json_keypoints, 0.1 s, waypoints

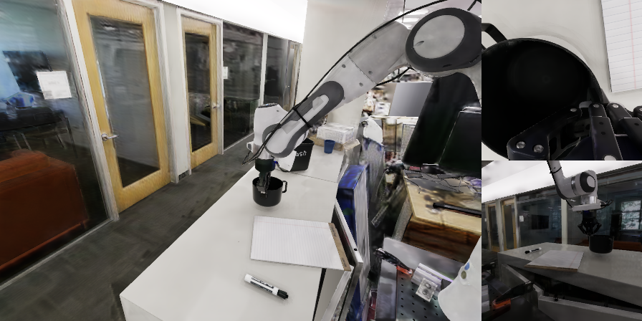R 615 -108 86, -1 -4 -100, -25 97 -4, 4. Camera 275 600 565, 49 -77 -40, -84 -55 3
{"arm": {"points": [616.9, -102.8, 206.1, 618.1, -119.3, 86.6, 612.3, -96.4, 85.7]}}

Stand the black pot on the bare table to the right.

{"arm": {"points": [629.1, -105.0, 196.3, 632.7, -120.9, 77.0, 627.3, -101.7, 75.9]}}
